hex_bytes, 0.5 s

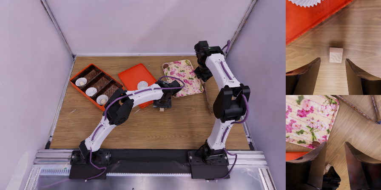R 317 768 581, 39 88 25, 54 0 -84, 36. L 94 919 486, 0 94 34, 100 1 -2, 50. Camera 952, -2 85 53, 100 2 0

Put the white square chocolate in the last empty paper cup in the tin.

7FC7FE7FF80080080093C7FB7FB8207F47F87FD6B5
